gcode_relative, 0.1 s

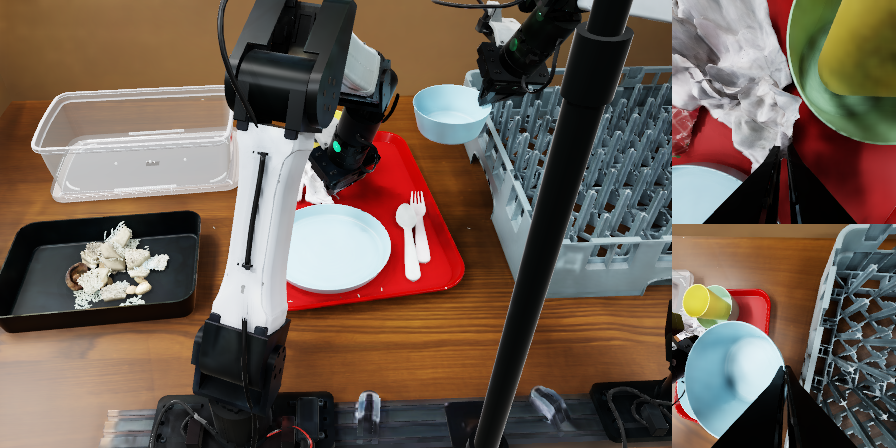R 457 -102 171, 41 27 -87, 21 -96 -19, 4. L 426 139 28, 29 23 -93, 61 -80 -1, 9. Camera -335 164 626, 75 -3 -67, -4 -100 0

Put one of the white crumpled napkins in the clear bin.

T1 G91 G1 X0.0 Y0.0 Z0.0 A0.0 B0.0 C0.0 S0.0
T2 G91 G1 X0.5 Y-0.2 Z2.3 A-0.2 B-0.3 C-0.1 S2.5
